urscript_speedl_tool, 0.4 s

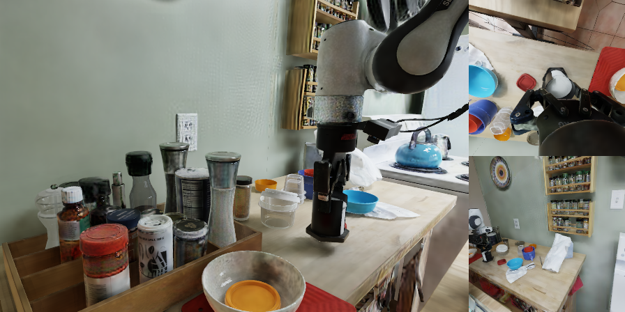R 204 199 550, 2 100 -2, -62 0 -78, 69. Camera 292, 1 19 98, 100 -3 0

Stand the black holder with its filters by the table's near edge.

speedl(in_tool([0.084, -0.066, -0.003, 0.00, 0.00, 0.00]), a=5)
rq_move(171)
